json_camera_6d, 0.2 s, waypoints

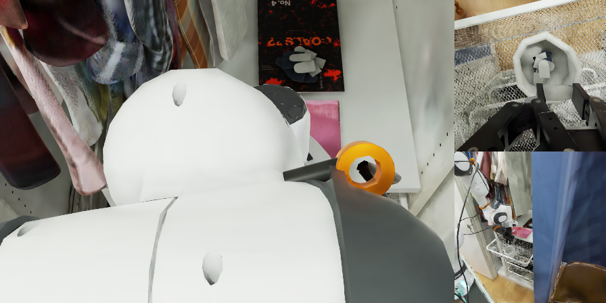R 53 139 909, 2 54 84, -98 -18 13, 35. Camera 869, -2 -44 -90
{"arm": {"position": [0.053, 0.139, 0.909], "rotation": [-0.220, 0.823, -0.523, -0.975, -0.176, 0.133], "gripper": 0.035}}

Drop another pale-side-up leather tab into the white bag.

{"arm": {"position": [0.058, 0.171, 0.950], "rotation": [-0.189, 0.808, -0.558, -0.982, -0.142, 0.126], "gripper": 0.000}}
